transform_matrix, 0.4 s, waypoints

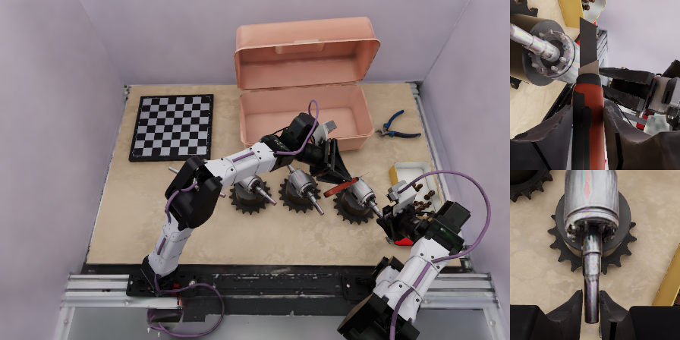R 171 -317 98, 68 38 -62, 51 -86 3, 16. L 264 -205 163, -10 -90 -43, -9 -42 90, 31. Camera -145 12 977, 47 3 -88, 2 -100 -3
right matrix: 0.522 0.511 0.683 0.171 0.340 -0.859 0.383 -0.317 0.782 0.032 -0.622 0.098; gripper: 0.016
left matrix: 0.990 -0.093 -0.104 0.264 -0.134 -0.423 -0.896 -0.205 0.040 0.901 -0.432 0.163; gripper: 0.031

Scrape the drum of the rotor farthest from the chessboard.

right matrix: 0.522 0.511 0.683 0.171 0.341 -0.859 0.383 -0.317 0.782 0.033 -0.622 0.098; gripper: 0.000
left matrix: 0.989 -0.093 -0.116 0.262 -0.145 -0.418 -0.897 -0.206 0.035 0.903 -0.427 0.164; gripper: 0.000
